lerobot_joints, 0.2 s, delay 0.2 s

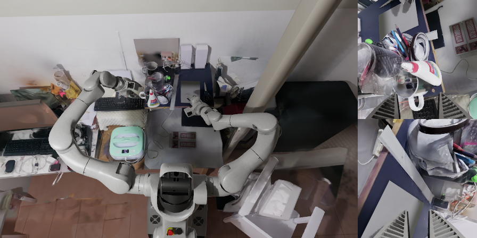R joints 75 -46 -143 -130 21 -38 -7, 652 -54 441, 77 38 -51, 37 37 85, 28. L joints -98 68 140 -100 -34 9 -62, 593 261 567, 41 -34 -85, -87 13 -47, 58. Camera -183 -16 1597, 49 1 -87, 3 -100 0
{"right_j1.pos": 75.1, "right_j2.pos": -45.7, "right_j3.pos": -142.9, "right_j4.pos": -129.7, "right_j5.pos": 21.2, "right_j6.pos": -37.6, "right_j7.pos": -6.8, "right_grip.pos": 24, "left_j1.pos": -98.4, "left_j2.pos": 67.6, "left_j3.pos": 139.6, "left_j4.pos": -100.3, "left_j5.pos": -33.9, "left_j6.pos": 8.8, "left_j7.pos": -61.6, "left_grip.pos": 48}

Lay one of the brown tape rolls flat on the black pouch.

{"right_j1.pos": 75.1, "right_j2.pos": -49.2, "right_j3.pos": -147.8, "right_j4.pos": -137.9, "right_j5.pos": 11.1, "right_j6.pos": -39.5, "right_j7.pos": -11.1, "right_grip.pos": 25, "left_j1.pos": -98.4, "left_j2.pos": 67.6, "left_j3.pos": 139.6, "left_j4.pos": -100.3, "left_j5.pos": -33.9, "left_j6.pos": 8.8, "left_j7.pos": -61.6, "left_grip.pos": 50}
